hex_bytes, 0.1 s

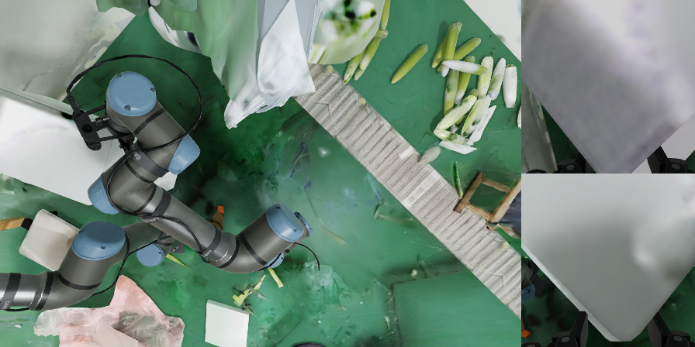R -381 731 29, -54 82 -20, -39 -4 92, 55. L -750 729 -29, 25 94 24, 46 10 -88, 51. Camera 1565, 0 99 -10, 100 0 0

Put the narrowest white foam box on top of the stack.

8127FB80A8008008007D17EC8087F880080080084F
